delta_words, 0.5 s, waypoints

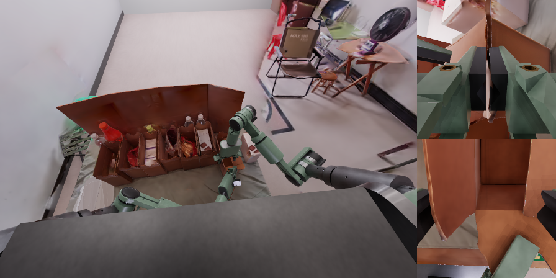R 99 748 335, -1 100 0, 98 1 21, 74. L 142 759 284, 40 47 79, 20 79 -58, 2. Base. Head -6 57. Camera 926, 0 84 54, 100 1 0

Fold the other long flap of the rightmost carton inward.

R right 49 down 1 away 10 tipright 1 open 1 L right 1 near 2 tipaway 0 close 2 B500500500 E500500
